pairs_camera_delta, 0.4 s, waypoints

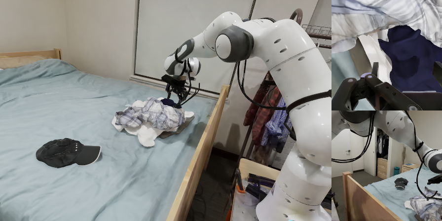R 50 -57 1154, -20 81 56, -75 -49 45, 81. Camera 695, 11 -91 -41

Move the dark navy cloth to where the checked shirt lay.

position x=-20 y=+44 z=+45 rotation rx=+1.2 ry=+0.9 rz=+1.3 grip=-1
